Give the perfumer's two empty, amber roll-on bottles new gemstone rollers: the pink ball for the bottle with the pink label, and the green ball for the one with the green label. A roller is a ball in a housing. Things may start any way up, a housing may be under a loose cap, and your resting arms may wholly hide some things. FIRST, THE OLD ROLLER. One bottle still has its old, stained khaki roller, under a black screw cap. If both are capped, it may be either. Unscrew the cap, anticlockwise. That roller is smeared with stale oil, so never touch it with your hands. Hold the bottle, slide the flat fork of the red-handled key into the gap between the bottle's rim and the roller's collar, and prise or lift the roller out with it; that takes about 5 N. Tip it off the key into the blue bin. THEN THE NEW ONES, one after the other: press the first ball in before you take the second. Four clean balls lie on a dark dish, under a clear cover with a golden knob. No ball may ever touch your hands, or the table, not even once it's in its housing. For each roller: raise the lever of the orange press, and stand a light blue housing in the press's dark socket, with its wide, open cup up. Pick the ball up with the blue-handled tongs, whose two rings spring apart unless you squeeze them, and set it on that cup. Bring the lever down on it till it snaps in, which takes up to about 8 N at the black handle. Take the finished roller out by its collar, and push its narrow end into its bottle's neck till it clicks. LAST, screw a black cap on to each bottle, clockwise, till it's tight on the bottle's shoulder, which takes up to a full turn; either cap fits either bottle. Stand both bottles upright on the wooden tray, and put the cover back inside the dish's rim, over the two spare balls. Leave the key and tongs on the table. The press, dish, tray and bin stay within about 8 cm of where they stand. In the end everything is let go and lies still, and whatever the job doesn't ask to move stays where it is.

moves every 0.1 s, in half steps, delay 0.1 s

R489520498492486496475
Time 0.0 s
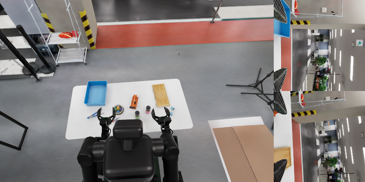C557 R549801403482502598598510518095e560784255 L438795401497492600600498503094e434788252

R479540498484474491475
R472576498479458483478e618486540
R460604499475446478489e633486566
R461626496473444472500
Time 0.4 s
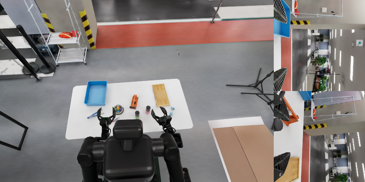C557 R541816402456519588590506544070e573783261 L438795401497492600600498503094e434788252

R459622497476448473500
R473594499484462480500
R483564504491476487500
R491534501495490493500
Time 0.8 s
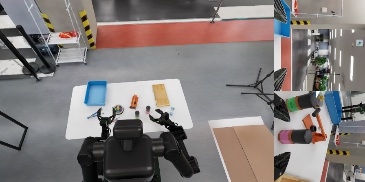C557 R535835401437537569574501567070e586782273 L438795401497492600600498503094e434788252

R497510502
hold
hold
hold
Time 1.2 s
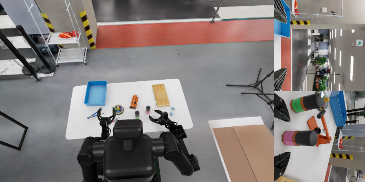C557 R535837401437538568574501568070e586783277 L438795401497492600600498503094e434788252

R492512513
R484526523
R472536534501498502500
R464538542
R464528540
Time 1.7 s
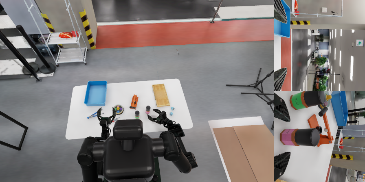C557 R531843407437538567573500569070e583786282 L438795401497492600600498503094e434788252

R468518534
R482510520500500500460
R491504508500500500460
R498502501500500500460
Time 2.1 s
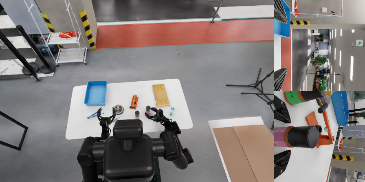C557 R527845412436537567573500569044e580789288 L438795401497492600600498503094e434788252

R500502500500500500460
R499504498500500500460
R499504498498500501460
R499502498498500501460
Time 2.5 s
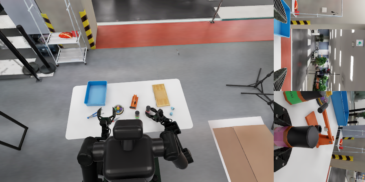C557 R526845412436537568573500569044e580789288 L438795401497492600600498503094e434788252

hold
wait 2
R500486500 L504502502493498515474
R500468500 L509502506487496531474
R491428501508498494490 L520498508477496558477e442504511
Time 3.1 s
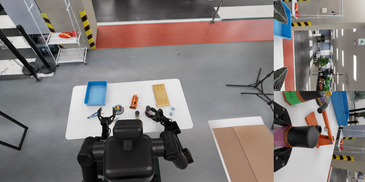C557 R526843411436538567573502569044e581788287 L438797402496497600599509505081e431788253

R482394503514496488490 L528500512467498579487e422512535
R460386501522492482490 L538486513470508589500
R445390502529490475490 L541488510470516589500
R417400497536486465490 L541494506472526590500e395510612
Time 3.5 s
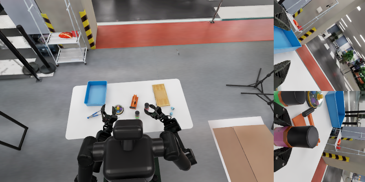C557 R521825412439538570569483570044e585786286 L442800403492520598574567492068e416789263

R399400495544484458490 L541494503478534591500e379494628
R375412492549480451490 L538500498486542592500
R365426492552476445490 L536510492491548592500
R353454488551474440490 L524518488497552590500
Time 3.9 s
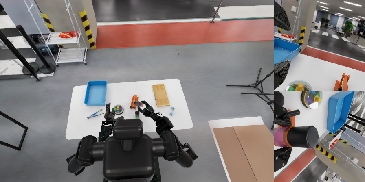C557 R501810412446537576546438563044e585786294 L448800403502530595512595470068e395785281

R349470490553476439490 L520518486503554588500
R357512487546478444490 L512520482512556587500
R369546487540480445490 L510520479516558586500
R410558490526486460490 L504522475524558583500
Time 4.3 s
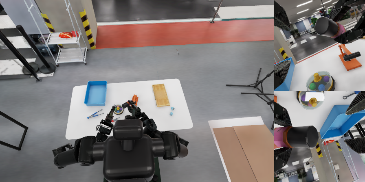C557 R476810412451532581505408539044e577789308 L452803399522531593445582486068e375768289

R438546492514490475490 L506520477530560582500
R476522500508496487490 L502526474535558578500
R490506500 L500522476540556575500
R498496501 L499526474544554570500
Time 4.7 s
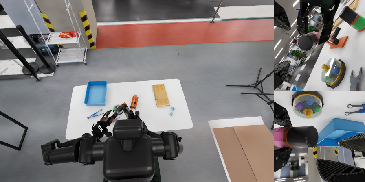C557 R468817411451532581493406533044e570791313 L455806393546526585414537535068e366754291

R498494501 L500524476547552565500
R498494501 L496522483538538547500
R498496501 L495516489526526531500
L497506495513512515500
